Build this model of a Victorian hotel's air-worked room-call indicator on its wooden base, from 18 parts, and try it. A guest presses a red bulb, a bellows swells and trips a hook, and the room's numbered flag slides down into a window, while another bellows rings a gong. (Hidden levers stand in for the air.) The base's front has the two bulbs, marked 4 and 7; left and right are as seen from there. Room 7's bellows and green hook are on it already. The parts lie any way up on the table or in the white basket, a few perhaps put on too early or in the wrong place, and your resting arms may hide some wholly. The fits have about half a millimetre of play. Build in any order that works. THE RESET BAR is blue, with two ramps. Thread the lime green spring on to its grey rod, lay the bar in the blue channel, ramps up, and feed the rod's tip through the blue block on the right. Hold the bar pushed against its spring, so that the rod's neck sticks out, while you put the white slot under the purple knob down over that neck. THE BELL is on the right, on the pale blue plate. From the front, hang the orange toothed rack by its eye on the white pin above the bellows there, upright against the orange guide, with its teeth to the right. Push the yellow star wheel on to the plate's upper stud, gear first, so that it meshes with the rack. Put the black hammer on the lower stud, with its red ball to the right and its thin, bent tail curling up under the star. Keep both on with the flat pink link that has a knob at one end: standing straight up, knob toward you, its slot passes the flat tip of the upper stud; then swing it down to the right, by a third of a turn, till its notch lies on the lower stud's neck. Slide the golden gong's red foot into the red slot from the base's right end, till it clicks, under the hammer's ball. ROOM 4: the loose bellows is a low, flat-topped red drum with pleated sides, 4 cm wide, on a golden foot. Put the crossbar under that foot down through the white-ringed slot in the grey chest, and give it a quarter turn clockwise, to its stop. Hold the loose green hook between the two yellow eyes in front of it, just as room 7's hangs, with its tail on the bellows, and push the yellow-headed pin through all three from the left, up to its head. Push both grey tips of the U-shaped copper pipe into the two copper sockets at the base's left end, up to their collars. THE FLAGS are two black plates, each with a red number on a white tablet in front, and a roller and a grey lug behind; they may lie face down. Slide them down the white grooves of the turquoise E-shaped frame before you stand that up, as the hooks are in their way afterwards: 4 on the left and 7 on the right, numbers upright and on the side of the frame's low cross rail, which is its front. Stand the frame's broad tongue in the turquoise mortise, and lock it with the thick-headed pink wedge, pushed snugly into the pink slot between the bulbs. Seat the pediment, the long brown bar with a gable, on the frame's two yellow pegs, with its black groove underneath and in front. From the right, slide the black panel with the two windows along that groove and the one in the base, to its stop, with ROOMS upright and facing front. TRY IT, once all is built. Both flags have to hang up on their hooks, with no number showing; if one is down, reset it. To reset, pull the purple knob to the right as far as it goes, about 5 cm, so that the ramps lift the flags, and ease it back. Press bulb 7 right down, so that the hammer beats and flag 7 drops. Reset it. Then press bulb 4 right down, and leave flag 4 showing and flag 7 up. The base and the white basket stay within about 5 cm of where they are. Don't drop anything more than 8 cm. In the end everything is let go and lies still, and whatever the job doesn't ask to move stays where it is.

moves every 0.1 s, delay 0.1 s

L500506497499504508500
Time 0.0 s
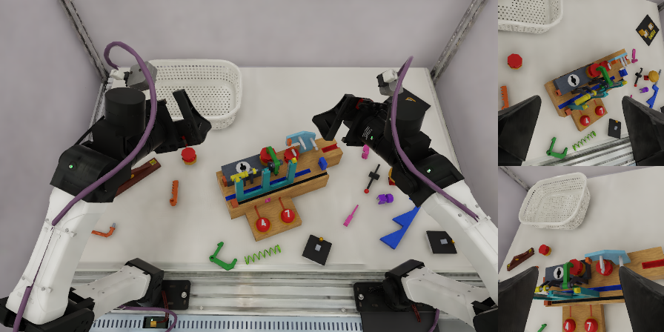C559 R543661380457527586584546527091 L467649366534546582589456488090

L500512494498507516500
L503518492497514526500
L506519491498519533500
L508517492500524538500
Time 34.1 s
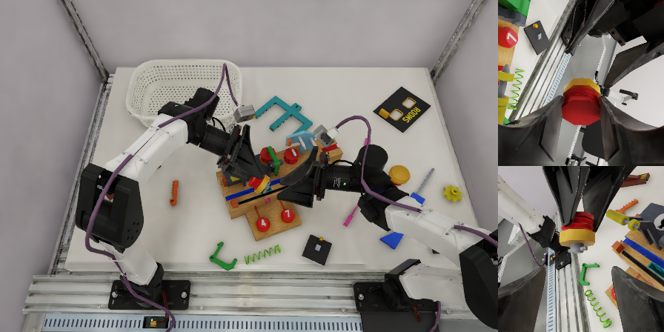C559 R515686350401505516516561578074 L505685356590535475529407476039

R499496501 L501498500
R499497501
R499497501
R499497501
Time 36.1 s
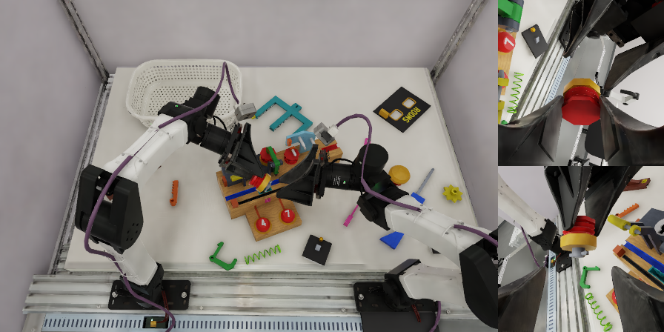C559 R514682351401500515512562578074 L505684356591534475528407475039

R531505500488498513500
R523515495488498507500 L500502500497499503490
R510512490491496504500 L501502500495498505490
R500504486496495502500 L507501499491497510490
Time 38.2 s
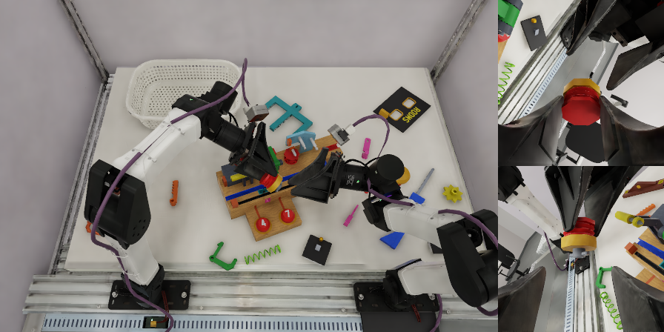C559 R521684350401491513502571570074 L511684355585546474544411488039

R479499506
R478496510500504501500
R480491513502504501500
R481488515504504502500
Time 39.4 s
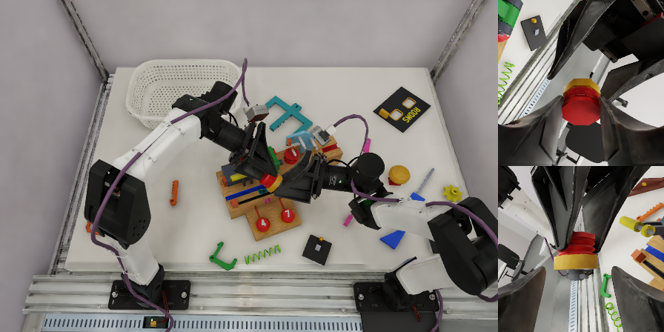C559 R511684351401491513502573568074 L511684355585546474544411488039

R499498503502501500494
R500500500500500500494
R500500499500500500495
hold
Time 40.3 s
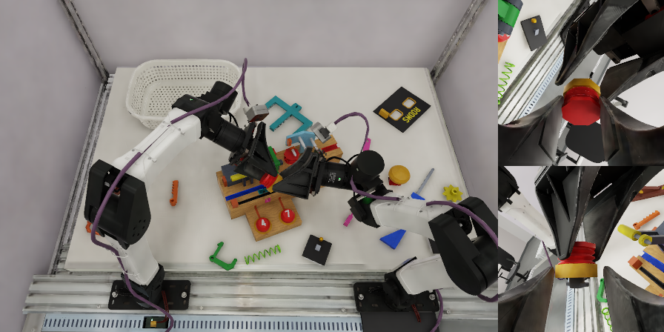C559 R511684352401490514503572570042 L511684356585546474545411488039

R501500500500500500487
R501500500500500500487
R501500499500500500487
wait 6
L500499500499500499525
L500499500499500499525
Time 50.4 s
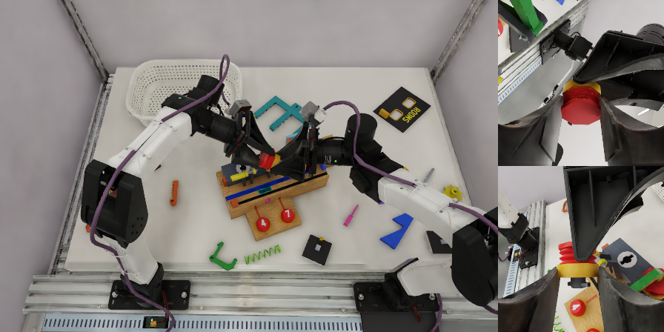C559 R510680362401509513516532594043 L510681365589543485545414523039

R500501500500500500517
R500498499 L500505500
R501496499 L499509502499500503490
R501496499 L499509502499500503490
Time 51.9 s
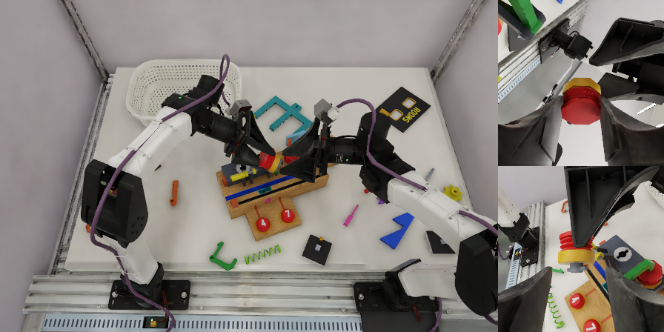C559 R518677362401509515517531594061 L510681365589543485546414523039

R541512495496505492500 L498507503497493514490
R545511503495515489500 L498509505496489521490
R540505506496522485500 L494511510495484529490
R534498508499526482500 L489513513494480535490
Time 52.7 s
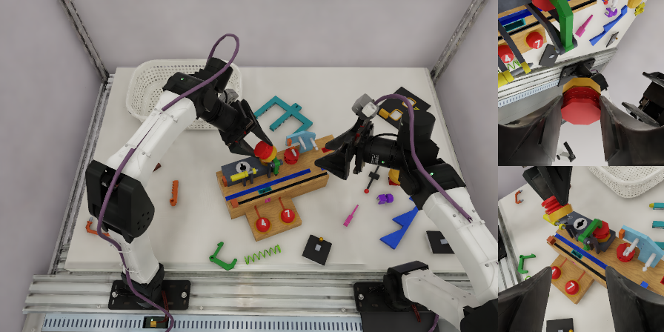C559 R540671365418529550556520581061 L504683374559581507572444542039

R541495504498519481500 L455527526492462540490
R536494503499516483500 L455525526492459538490
R525495502499510488500 L463527518492457535490
R516495501500506492500 L471528513491457531490
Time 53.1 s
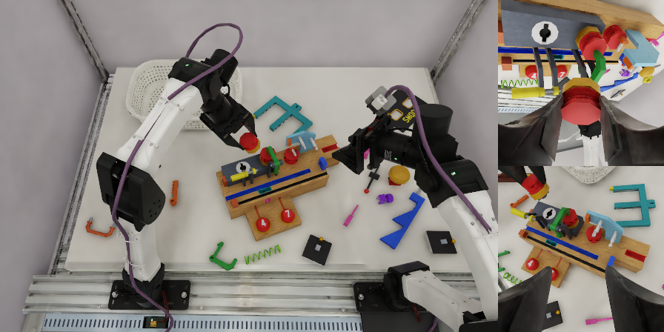C559 R550668367433540562571511570061 L494688384524596516567472569039

R510496501500503495500 L483535500490463527490
R506497501501502497500 L490540491490468524490
R505496501 L492538485491477520490
R504495501 L491535483492484516490
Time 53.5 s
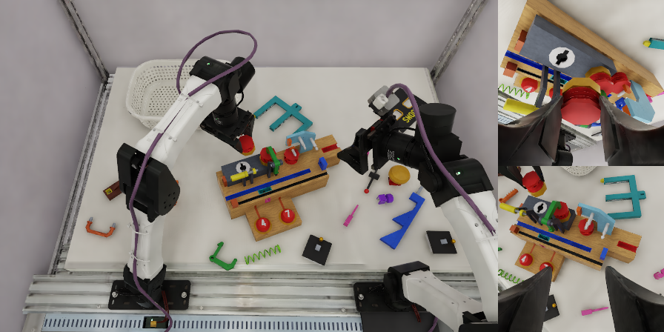C559 R551668366435542563573509568061 L494698384500599511549490587039

R503495501 L489526486494490512490
R503495501 L488518491496493509490
R502495501 L490511495498495507490
R502495501 L491509495498496506490
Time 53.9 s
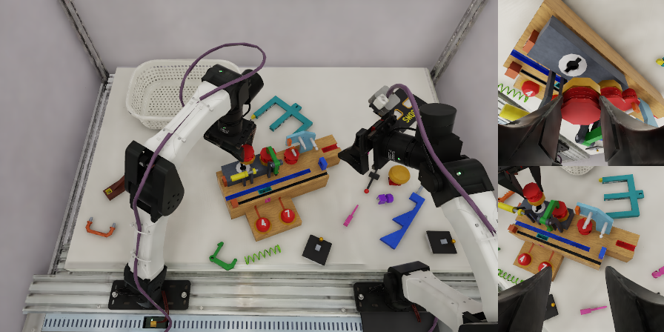C559 R552668366436542564573508568061 L493702382494600508544496590039

R501497501 L491509495498497506490
L491509494497497506490
L493508495498498505490
L495505496498499504490
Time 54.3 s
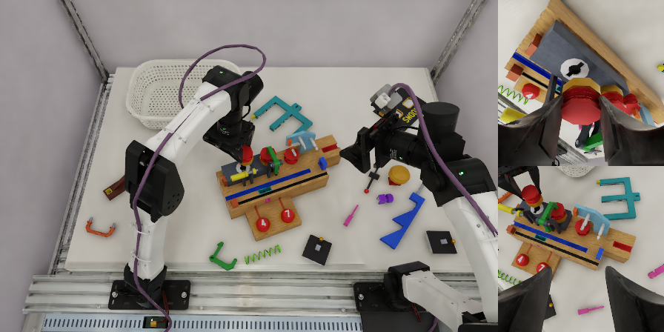C559 R552667367436542565573507568061 L491703381491599506542498591039

L497503497
L499501498
hold
hold
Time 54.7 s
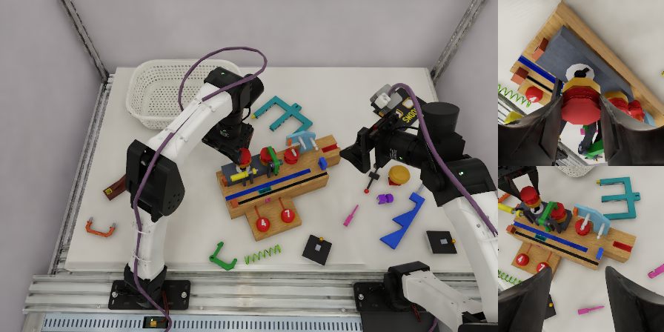C559 R552667367436542565573507568061 L491704380488599505542501591039

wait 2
L501498501
L501498501
L501498501
L501498501
L501498501
L501498501
L501498501
L501498501
hold
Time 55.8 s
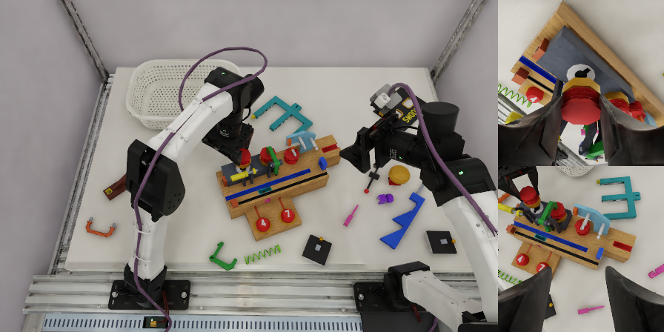C559 R552667367436542565573507568061 L491704380488599505542501591039

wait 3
L500503499
L499506499499499499490
L498508499
L498511499
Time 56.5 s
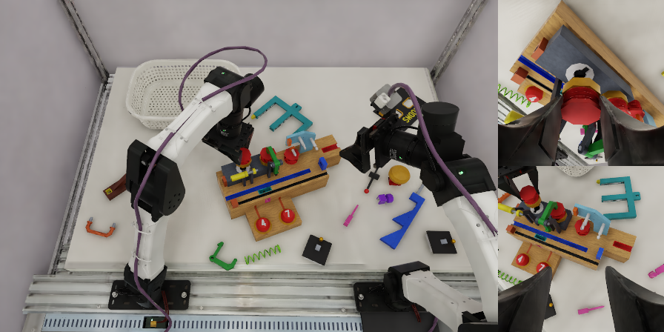C559 R552667367436542565573507568061 L491704380488599505542501591039

L498512499499499499490
L499509500
L500505501
L500502501
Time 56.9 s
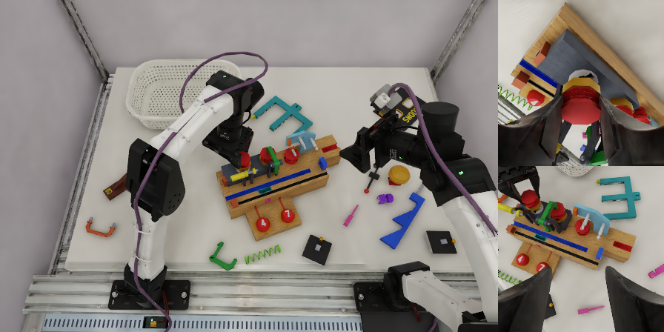C559 R552667367436542565573507568061 L490707380487599503542503591039

hold
hold
hold
L499500500
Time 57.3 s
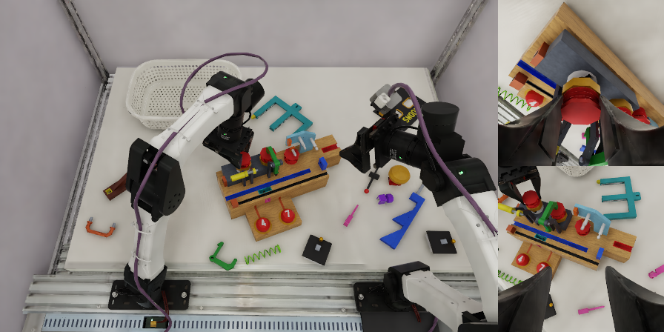C559 R552667367436542564573507568061 L491709380487599503542503591039

L500500501
L500501501
L499501501
L499503501
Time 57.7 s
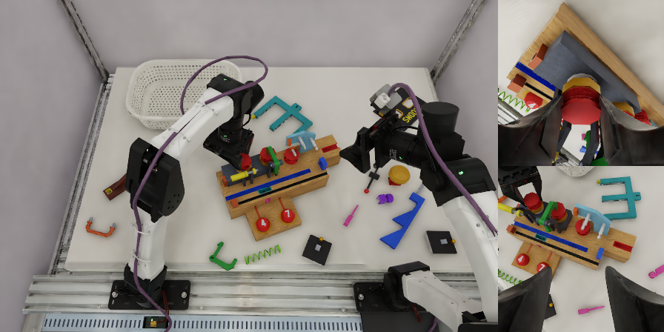C559 R552667367436542564573507568061 L491710380488599503541502591039

L499505500
L499504500
hold
hold
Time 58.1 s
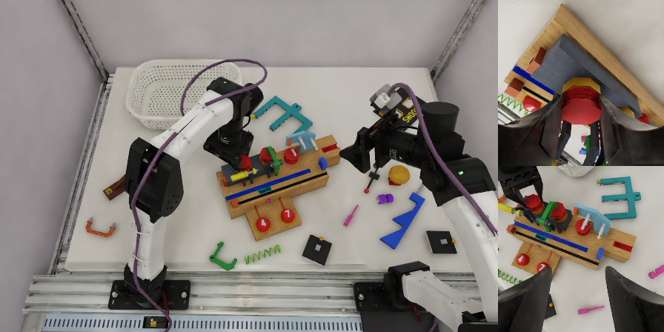C559 R552667367436542564573507568061 L491712380489599504541502591040

hold
hold
L500499501500506500490
L500498502500512500490
L500498503500520501490
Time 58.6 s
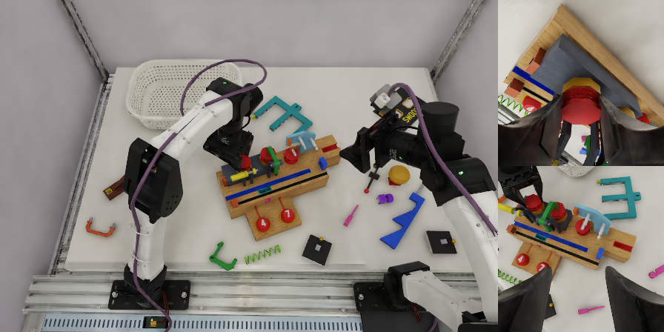C559 R552667367436542564573507568061 L491712380489599504544501590040

L501498503500525501490
L503498503500529501490
L504498503500531501490
L504500503500532502490
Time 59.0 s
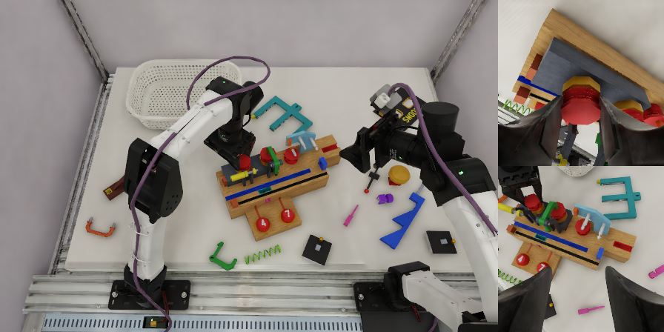C559 R552667367436542564573507568061 L491711380491599508563500578040

L504501504500532502490
L504503504499533502490
L504503504499534503490
L505503504500534503490
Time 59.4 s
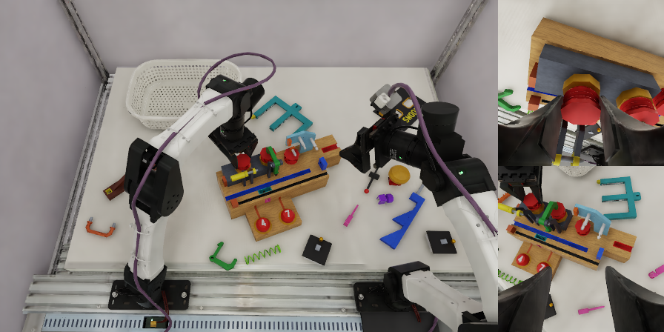C559 R552667367436542564573507568061 L491710381494599510582499558040

L505503504500534503490
L505504503500533503490
L505503503500534502490
L506503503500534502490
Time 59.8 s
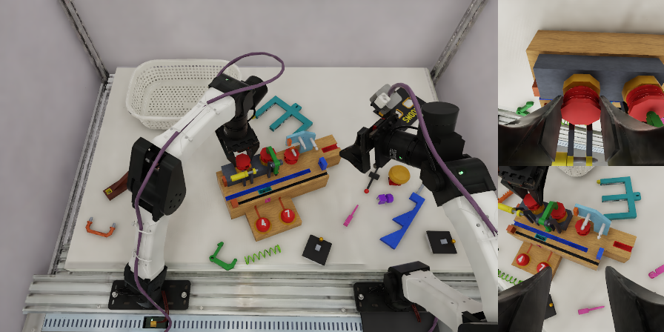C559 R552667367436542564573507568061 L492710382497599512594499533040

L506503503500535502490
L506502502500536502490
L506502502500535502490
L506502502500535502490
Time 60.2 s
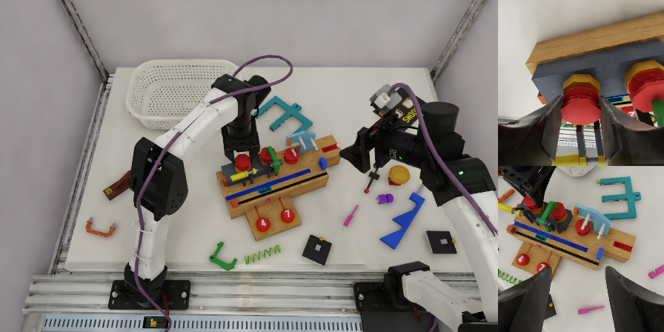C559 R552667367436542564573507568061 L493710382500599513600499506040

L506502502500535502490
L506502501500536502490
L506503501500535502490
L506503501500534502490
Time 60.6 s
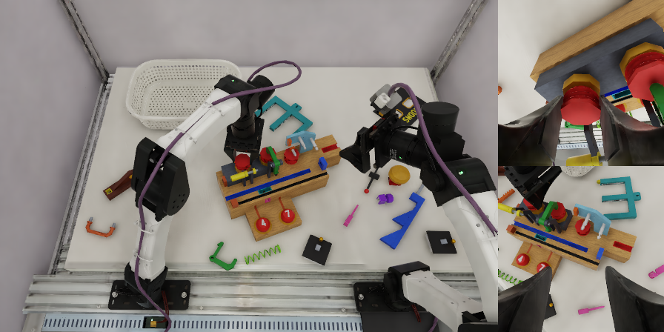C559 R552667367436542564573507568061 L494710382504599513597499477040

L506503500499532502490
L505503501499524502490
L504503501499516502490
L503503501499509502490
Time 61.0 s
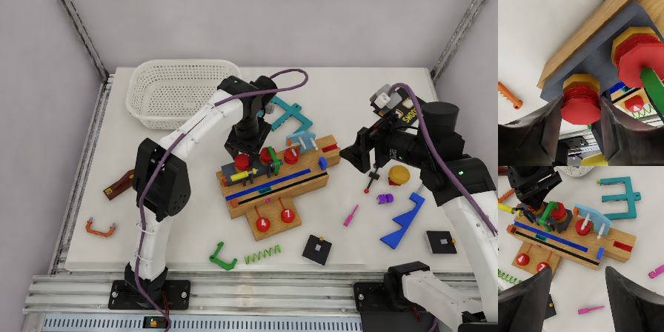C559 R552667367436542564573507568061 L495710382507599513590499456040

L503503501499506502490
L500500500500500500490
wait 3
L500500500500500500520
L500500500500500500520
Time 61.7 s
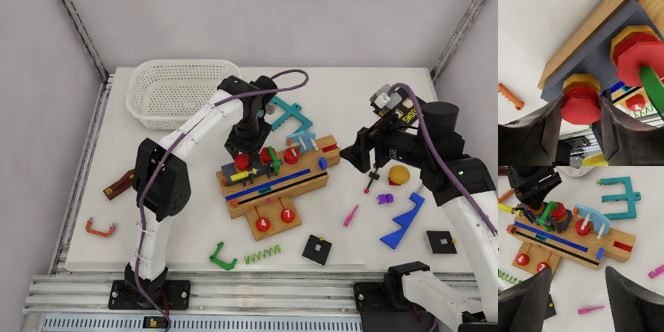C559 R552667367436542564573507568061 L495710382507599512590499456041

L500500500500500500517
hold
hold
hold
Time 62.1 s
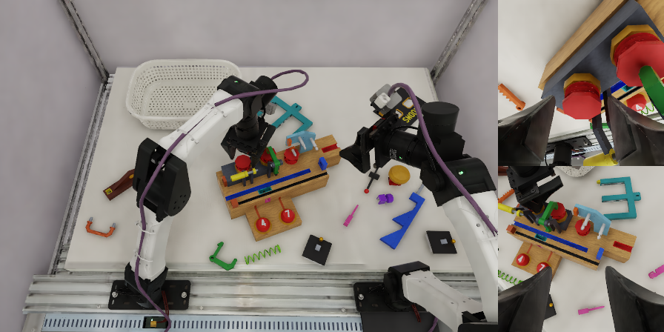C559 R552667367436542564573507568061 L495710382507599512590500455058

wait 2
L500500499
L498496499499499501500
L496491499498499502500
L494482498496499503500
L495474498495499503500
L494475505497498502500
L490479509498497501500
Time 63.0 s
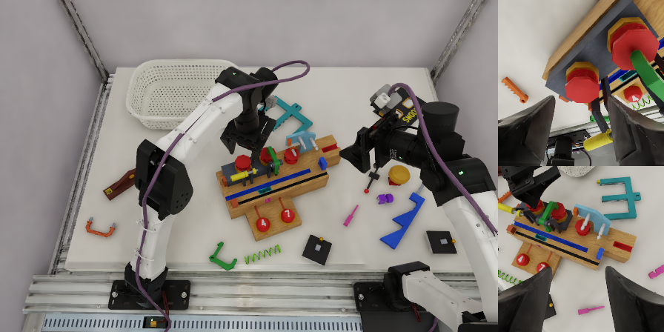C559 R552667367436542564573507568061 L495701382507599513590499455058

L468486503495492501500
L448491496492487501500
L430500485488480500494
L422499477488475498494
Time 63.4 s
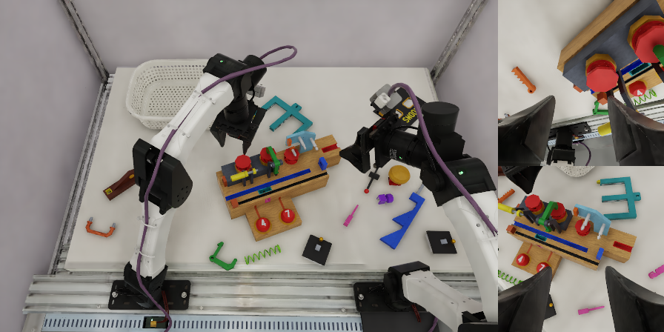C559 R552667367436542564573507568061 L482700384503600507594499467057

L423507481490473497491
L428519491493473498495
L438541502494478500500
L446557511494484501500
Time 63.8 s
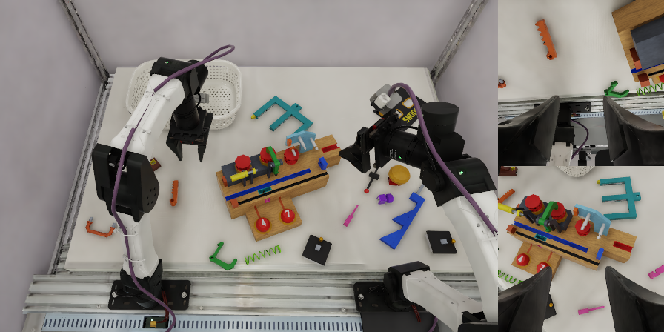C559 R552667367436542564573507568061 L455704377502600495600498496049

L462563510496490501500
L473564507497495501500
L486559498496499501500
L492552493495501501500
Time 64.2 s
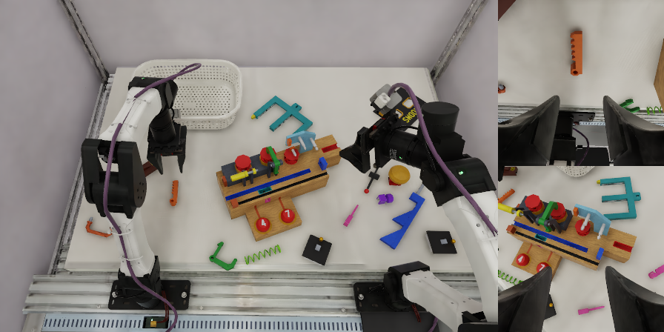C559 R552667367436542564573507568061 L445721377502599488600499507049

L496533497
L498520502
L498511504
L498509502
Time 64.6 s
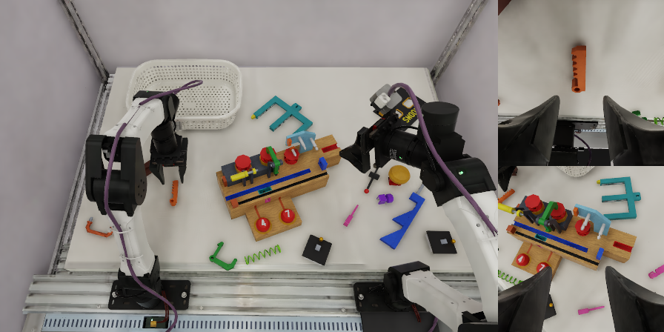C559 R552667367436542564573507568061 L445727376502599488600499506049

L498509500
L498509499
L498508498
L498506498
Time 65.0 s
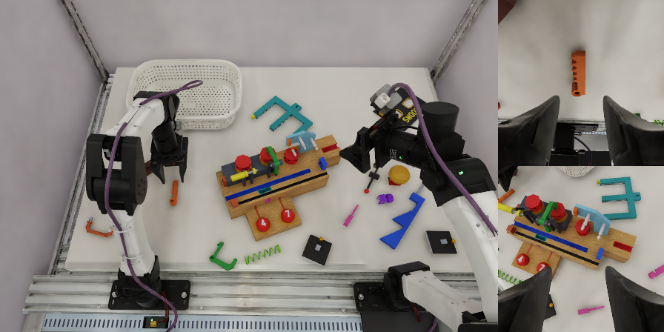C559 R552667367436542564573507568061 L444729376502599487600499506049

L498503498
hold
hold
hold
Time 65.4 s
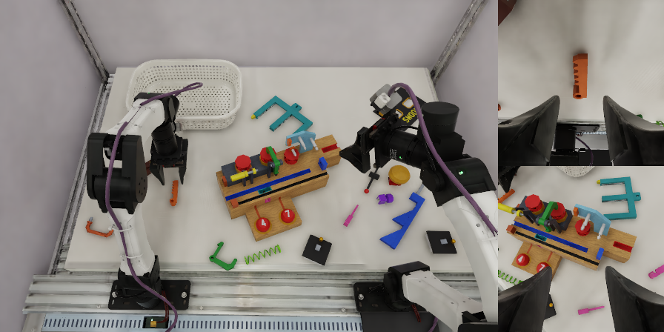C559 R552667367436542564573507568061 L444729376502599486600499506049

hold
L500508502502500500500
L501517504503500499500
L501522503503499499500
L500522504503499499500
L500519503
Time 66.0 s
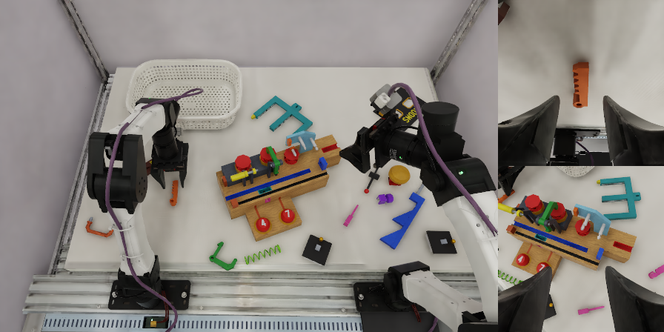C559 R552667367436542564573507568061 L444735375502599486600499506049

L501516501501499499500
L501510502
L502505503
L501502503
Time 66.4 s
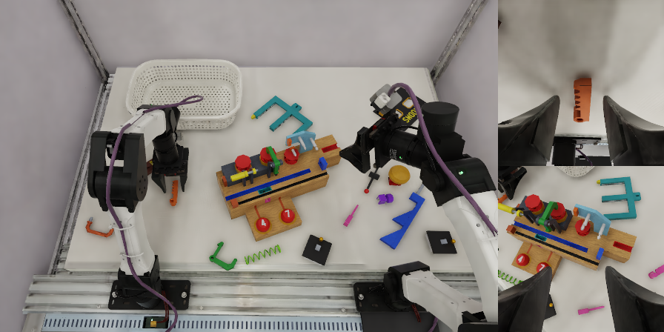C559 R552667367436542564573507568061 L443739375502599487600499506049

L501500502
hold
hold
hold
L501500501501500499460
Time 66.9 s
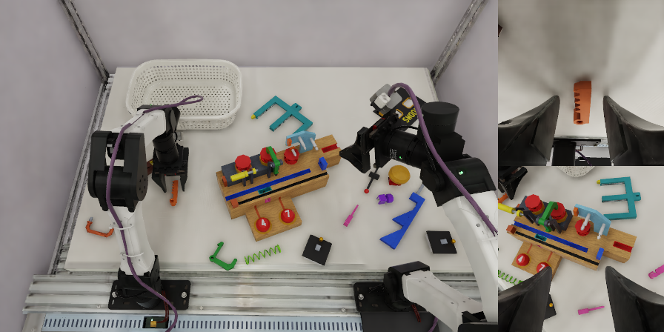C559 R552667367436542564573507568061 L443739375502599487600499506049

L501500500501500499460
L501500500500500499469
L501500500500500499491
L501500500500500499491
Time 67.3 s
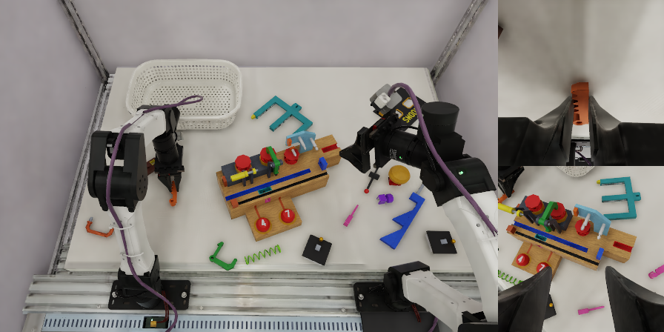C559 R552667367436542564573507568061 L443739375502599487600499506016

L501500500500500499491
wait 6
R491497502504497504500 L500494498499500500490
R482495504507494508500 L500488497498501500490
R472498504510490514500 L504475496498502499490
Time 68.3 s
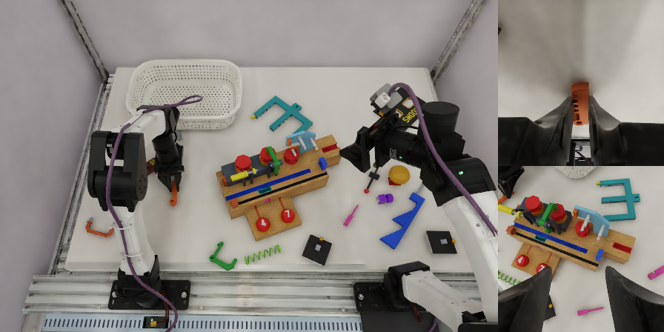C559 R552665368435538566573506569061 L444739375503599487600498506016

R464506501511486517500 L507463496498504497490
R456511495512481521494 L515445499501507493490
R451508492515477525494 L521431501505511489490
R453510484517472526490 L533418500510516483490
